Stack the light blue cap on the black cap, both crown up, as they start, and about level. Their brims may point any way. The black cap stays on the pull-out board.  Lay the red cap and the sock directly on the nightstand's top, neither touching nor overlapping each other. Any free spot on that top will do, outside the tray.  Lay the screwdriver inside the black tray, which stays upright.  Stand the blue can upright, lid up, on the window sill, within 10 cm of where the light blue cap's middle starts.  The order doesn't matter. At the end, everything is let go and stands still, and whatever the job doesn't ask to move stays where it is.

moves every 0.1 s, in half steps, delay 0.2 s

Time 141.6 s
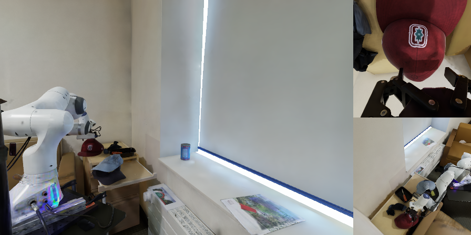C508 R306605649483576562404501473089e344517507

R514408442
R510432456
R507456470
R504472480
R502476489
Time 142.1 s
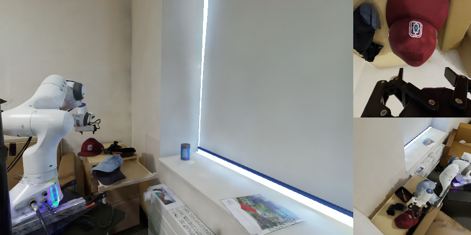C508 R308593642484578561404501473089e345501503

R500472494
R499472496
R499476496
R497486497
R497496499
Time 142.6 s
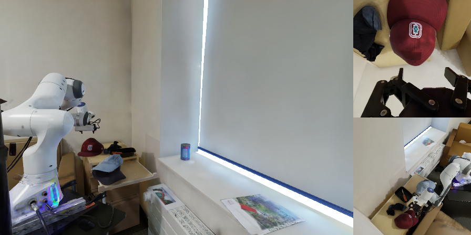C508 R309591641483577562404501474089e346498501

R496502501
R497506503
R497504503
R499504504
R499502504
